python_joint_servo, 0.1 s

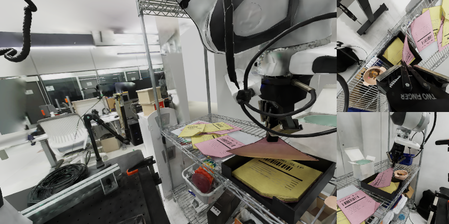R joints -3 27 -9 -114 28 145 8, 638 -95 167, 18 18 -97, 63 74 25, 2. Camera 308 -266 342, 32 92 -23, 92 -36 -16
arm.servo_j([-0.044, 0.477, -0.154, -1.982, 0.492, 2.536, 0.133])
arm.gripper.move(0.002)

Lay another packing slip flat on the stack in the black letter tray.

arm.servo_j([-0.105, 0.555, -0.111, -1.999, 0.575, 2.641, 0.027])
arm.gripper.move(0.000)
